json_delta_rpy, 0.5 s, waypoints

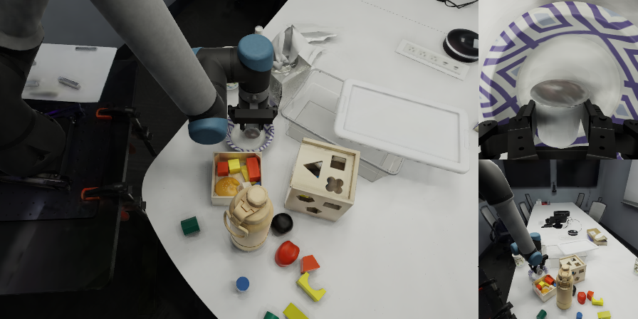R 514 114 36, 0 0 -100, -100 8 0, 38. Camera 446 -373 791, 3 45 -89, 100 -7 0

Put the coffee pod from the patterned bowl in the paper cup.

{"arm": {"position": {"x": 0.5, "y": -1.1, "z": 120.8}, "rotation": {"roll": -0.2, "pitch": 0.2, "yaw": 0.0}, "grip": 0.00}}
